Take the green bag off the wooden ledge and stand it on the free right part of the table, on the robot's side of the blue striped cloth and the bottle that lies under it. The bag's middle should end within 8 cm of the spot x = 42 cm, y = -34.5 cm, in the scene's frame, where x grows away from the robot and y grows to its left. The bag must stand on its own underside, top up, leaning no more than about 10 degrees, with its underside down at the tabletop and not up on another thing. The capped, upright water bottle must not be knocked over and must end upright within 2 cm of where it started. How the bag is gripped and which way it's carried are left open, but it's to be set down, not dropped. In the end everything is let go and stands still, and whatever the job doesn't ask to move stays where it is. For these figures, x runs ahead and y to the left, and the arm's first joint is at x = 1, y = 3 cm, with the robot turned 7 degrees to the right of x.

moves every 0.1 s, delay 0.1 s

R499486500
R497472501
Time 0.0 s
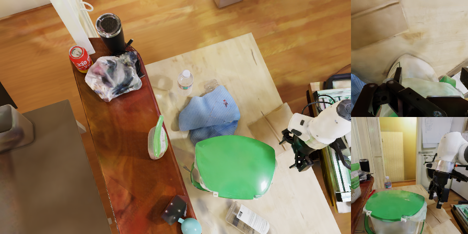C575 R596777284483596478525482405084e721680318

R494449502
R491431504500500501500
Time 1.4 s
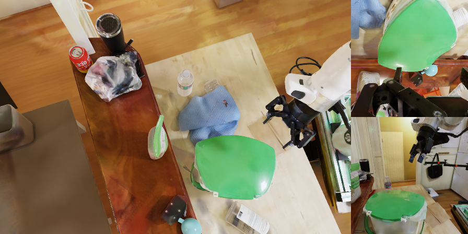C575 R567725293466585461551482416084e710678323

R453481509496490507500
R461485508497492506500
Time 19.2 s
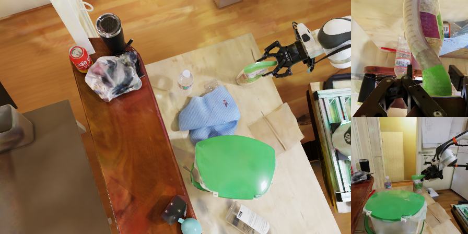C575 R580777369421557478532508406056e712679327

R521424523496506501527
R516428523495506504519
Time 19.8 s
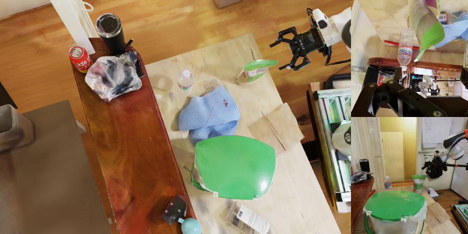C575 R587759372421558479532510406084e726682318

R500479513494505501500
R499482514495505501500
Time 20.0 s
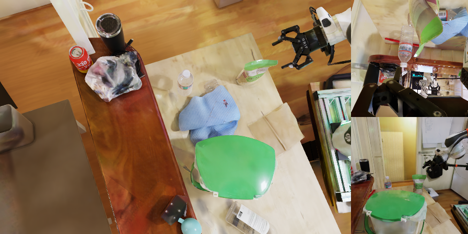C575 R588757372421557479532510406084e727683317

R499481515495505501500
R499481515496504501500
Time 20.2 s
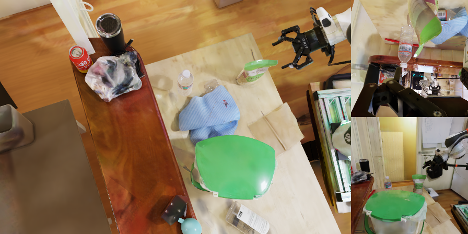C575 R588757372421557479531508405084e728683316

R498484512497503501500
R497491507
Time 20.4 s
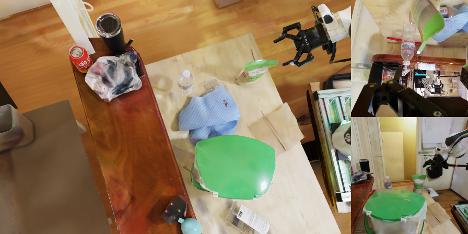C575 R588754374420556480529507404084e728683316

R497498503
R498503500
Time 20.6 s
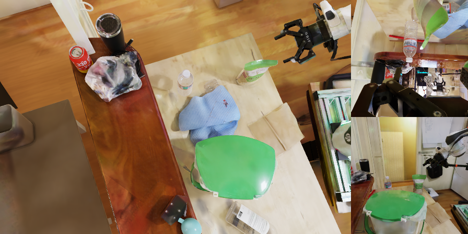C575 R588751375419555480527506404084e728683315

R498504500
R498504500
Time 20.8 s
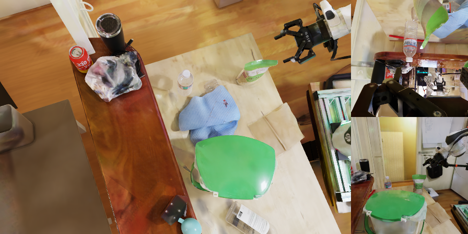C575 R588752375419555480527506404084e727683315

R498502501
R499501501
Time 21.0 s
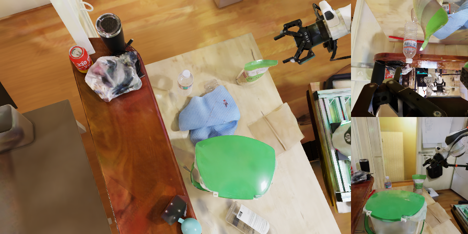C575 R588753375420556480528505404084e727683315

hold
hold
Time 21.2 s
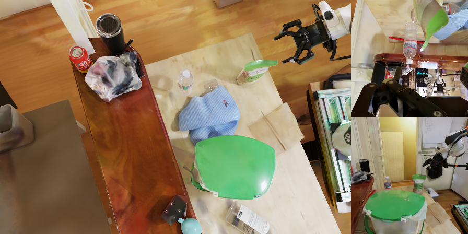C575 R588753375420556480527505404084e726682315

hold
hold
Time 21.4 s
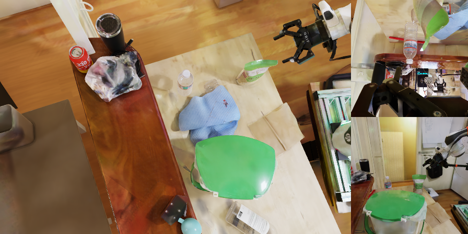C575 R588753375420556480527505404084e726682315

hold
hold
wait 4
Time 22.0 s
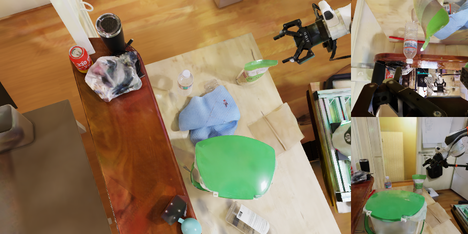C575 R588753375420556480527505404084e726682315

hold
hold
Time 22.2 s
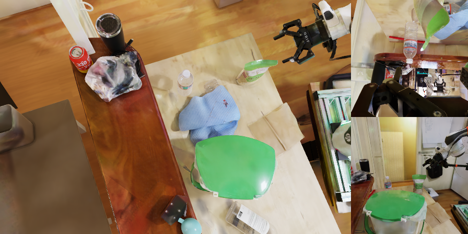C575 R588753375419556480527506404084e726682315

hold
hold
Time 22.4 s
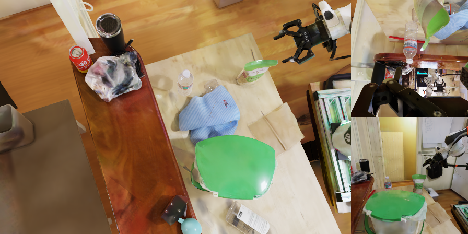C575 R588753375419556480528506404084e726682315

done
